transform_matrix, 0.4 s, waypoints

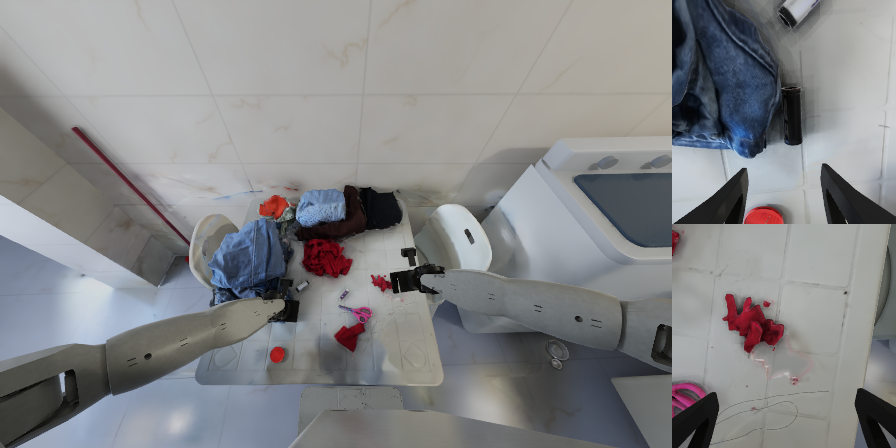R 482 -177 153, 37 6 -93, 14 -99 -1, 89. L 388 240 91, 18 -1 -98, -8 -100 -1, 48. Base. Camera 161 61 930, 59 1 -81, 0 -100 -1
right matrix: 0.919 0.142 0.367 0.482 0.130 -0.990 0.058 -0.177 0.372 -0.006 -0.928 0.153; gripper: 0.089
left matrix: 0.981 -0.077 0.179 0.388 -0.077 -0.997 -0.007 0.240 0.179 -0.007 -0.984 0.091; gripper: 0.048
base: 0.000 0.000 0.000

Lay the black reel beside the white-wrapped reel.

right gripper: 0.090
left matrix: 0.979 -0.018 0.204 0.406 -0.017 -1.000 -0.007 0.232 0.204 0.003 -0.979 0.080; gripper: 0.049
base: 0.000 0.000 -0.001
